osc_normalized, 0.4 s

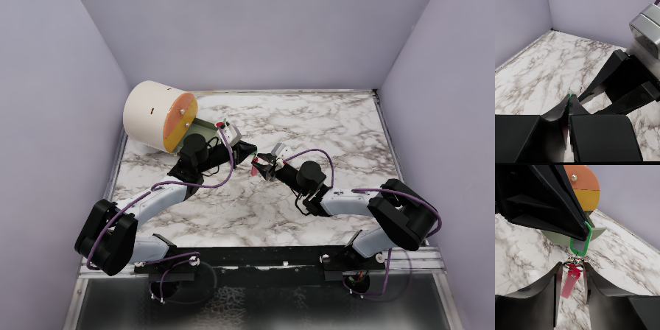R 284 4 196, 60 80 6, 78 -60 17, 30. L 293 22 251, 44 -90 -1, -90 -44 1, 2. Camera -173 44 954, 50 -1 -87, -2 -100 0

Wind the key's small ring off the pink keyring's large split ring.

[-0.001, 0.002, 0.003, 0.000, 0.000, 0.000, 0.55, 0.008, 0.003, -0.003, 0.001, 0.004, 0.015, 1.00]
